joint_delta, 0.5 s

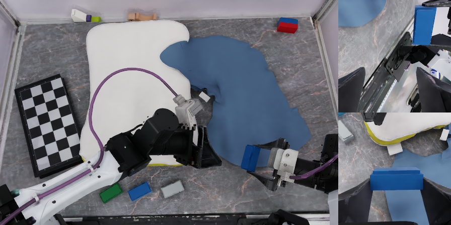R joints -22 55 47 -78 -67 -100, 179 -220 183, 36 85 -39, 93 -29 22, 63. L joints -53 93 63 -2 27 -49, 188 -110 173, 9 -88 -48, -36 -47 80, 67. Camera 57 -14 884, 34 1 -94, -2 -100 -1

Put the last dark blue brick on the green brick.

R500500500500500500459 L482555523655489386499
